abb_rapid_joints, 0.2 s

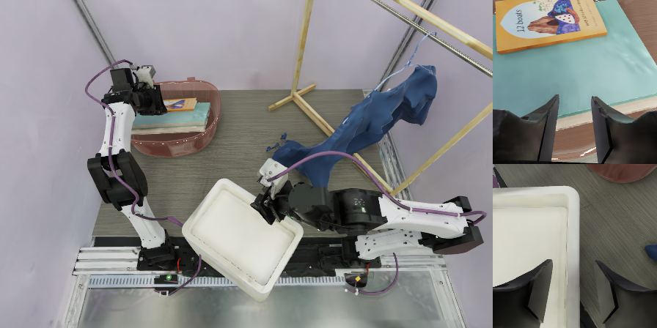R joints 86 61 72 -39 29 13, 95 -2 315, 53 74 -41, 82 -57 2, 49. L joints 12 109 103 -41 21 9, 494 347 204, 70 -23 -68, -17 -97 15, 33. Camera -171 22 956, 49 1 -87, -1 -100 -2
T_ROB_R: MoveAbsJ [86.1,61.4,72.1,-38.7,28.6,13.3], vmax, fine, tool0;
T_ROB_R: g_MoveTo 49.4;
T_ROB_L: MoveAbsJ [11.5,108.8,103.2,-40.9,21.2,9.0], vmax, fine, tool0;
T_ROB_L: g_MoveTo 33.0;

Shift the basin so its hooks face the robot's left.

T_ROB_R: g_MoveTo 49.9;
T_ROB_L: MoveAbsJ [12.2,105.9,101.4,-47.6,29.9,25.9], vmax, fine, tool0;
T_ROB_L: g_MoveTo 33.5;
